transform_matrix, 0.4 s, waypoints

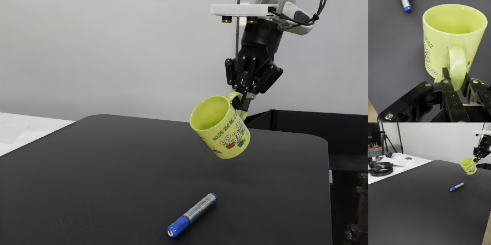R 407 -398 134, 21 34 -92, 85 -52 0, 18. Camera 264 328 316, 32 -90 -29, -94 -34 0
matrix: 0.483 0.851 0.206 0.407 0.781 -0.525 0.338 -0.398 0.396 -0.002 -0.918 0.134; gripper: 0.018

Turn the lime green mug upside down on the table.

matrix: 0.566 0.825 0.009 0.399 0.824 -0.566 0.022 -0.378 0.023 -0.005 -1.000 0.164; gripper: 0.000
